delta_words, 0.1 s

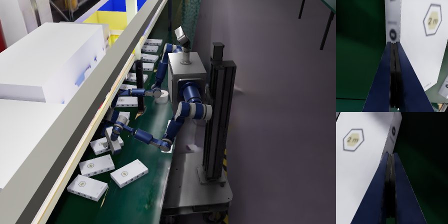R -434 1265 1587, -29 72 -63, -67 32 67, 0. L -366 1267 1457, -28 82 49, -40 -57 72, 0. Base. Camera 1305, 0 56 83, 100 0 0

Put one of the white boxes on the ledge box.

R right 1 down 13 near 2 L down 13 B500500500
